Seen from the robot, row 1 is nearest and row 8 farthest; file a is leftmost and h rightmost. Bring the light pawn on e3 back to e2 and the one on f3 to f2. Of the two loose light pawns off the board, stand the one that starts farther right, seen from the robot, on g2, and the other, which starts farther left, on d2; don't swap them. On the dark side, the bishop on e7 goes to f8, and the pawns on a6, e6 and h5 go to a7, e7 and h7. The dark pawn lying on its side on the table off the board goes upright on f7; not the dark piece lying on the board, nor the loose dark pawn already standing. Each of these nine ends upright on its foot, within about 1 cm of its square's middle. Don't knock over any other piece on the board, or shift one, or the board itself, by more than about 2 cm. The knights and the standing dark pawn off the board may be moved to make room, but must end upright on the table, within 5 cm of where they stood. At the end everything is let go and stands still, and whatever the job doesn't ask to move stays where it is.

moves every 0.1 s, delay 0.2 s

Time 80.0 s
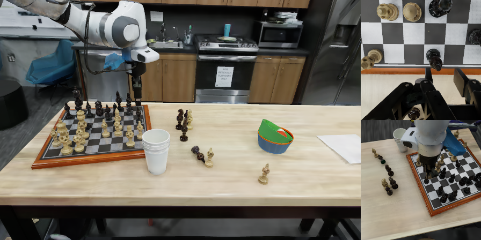C530 R464597451499600500479500598036e414501346

R500530500
R500523501
R500517501
R499510501
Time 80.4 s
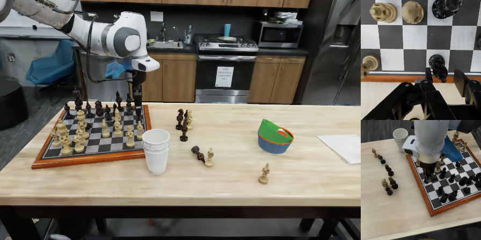C530 R464605450498600498479502598036e415503348

R499506500
R499503500
R499503500
R499502499502500499464
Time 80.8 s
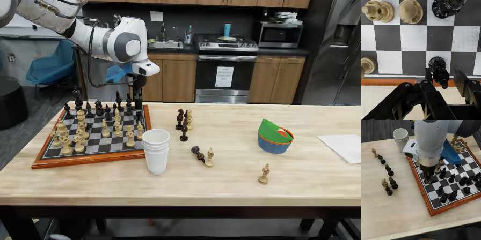C530 R464608451498600498479502598036e415504349

R499502499502500499464
R499501499502500499468
R498500498501500499477
R498495498501500499479
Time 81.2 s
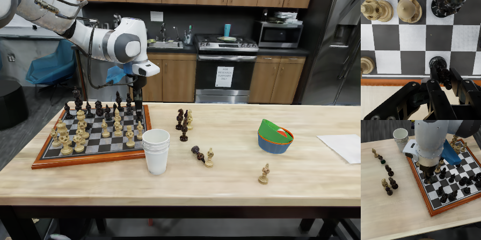C530 R465608451499600499480501598022e415504349

R497489499500500500479
R494487512500500500479
R491484525
R489486536
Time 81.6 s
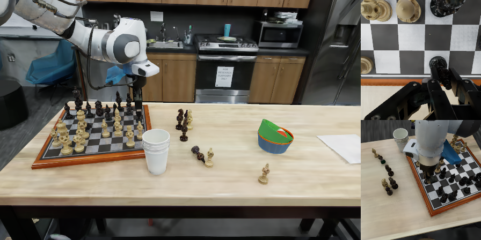C530 R464608451499600500480500598021e415504349

R489491540
R492497538497502500490
R497502532497502500490
R500505527497503500490
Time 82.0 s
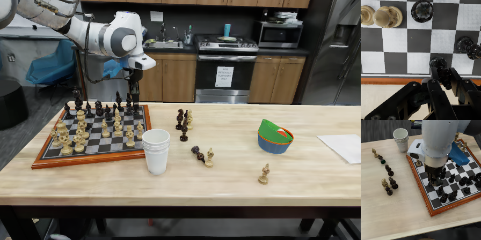C530 R460604459499600503477497597021e414505351

R501506523497503500490
R501505520497503500490
R500504518497503500490
R499503516497503500490
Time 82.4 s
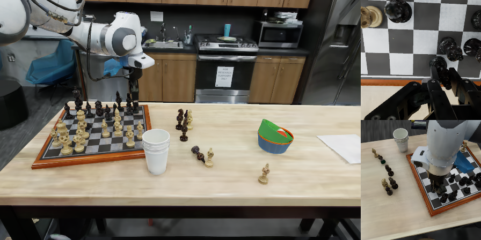C530 R459605465500600503477497597021e415511355

R499502512497503500490
R500504509497503500490
R501506507497503500490
R501506505497503500490
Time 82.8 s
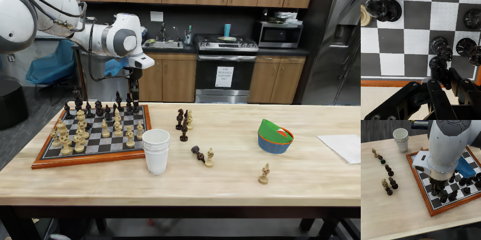C530 R458606469500600503477497597021e415514358

R501504504497503500490
R501502504497503500490
R501500504497503500490
R501499504497503500490
